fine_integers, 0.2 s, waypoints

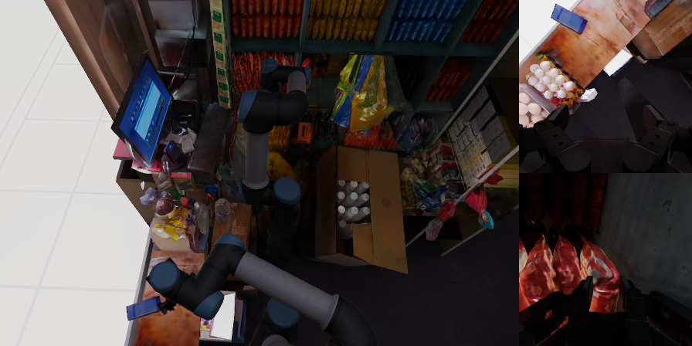R 23 -924 607, -36 -91 -21, -92 32 20, 30. L 337 237 658, 2 -1 -100, -65 -76 -1, 85. Camera 77 434 1805, 3 -51 -86, -100 -7 0
2298,-92378,60697,11833,-14094,6979,3043,33720,23707,65808,29455,-10918,377,8491

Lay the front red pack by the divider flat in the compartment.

2166,-91886,60989,11784,-14074,6986,2995,33716,23709,65801,29454,-10918,374,8494
